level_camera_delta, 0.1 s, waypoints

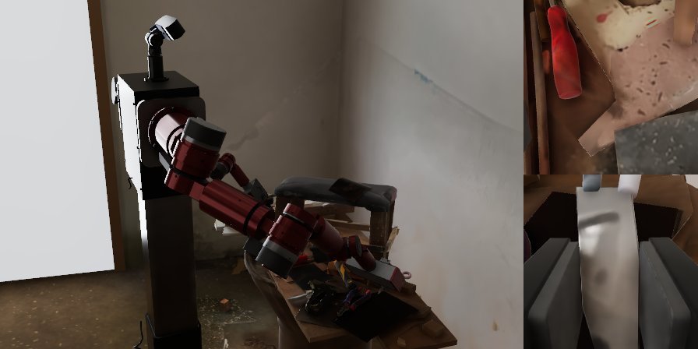R 359 865 1437, 43 72 54, 77 2 -64, 20. L 36 889 1957, 59 80 -9, -14 0 -99, 63. Camera 997, 0 34 94, 100 0 0

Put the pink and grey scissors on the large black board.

R500500500501500500489 L519500534500485493499
